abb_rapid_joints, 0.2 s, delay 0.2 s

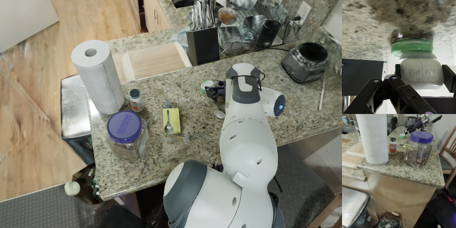R joints -20 35 27 -94 58 139 -107, 767 157 55, 38 73 -57, -89 46 0, 60. Camera 134 -2 804, 46 27 -84, 51 -86 0
MoveAbsJ [-20.0,35.3,26.8,-94.5,58.0,139.5,-107.2], vmax, fine, tool0;
g_MoveTo 60.2;

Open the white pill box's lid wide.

MoveAbsJ [-19.9,35.4,26.7,-94.4,57.8,139.2,-107.1], vmax, fine, tool0;
g_MoveTo 19.9;
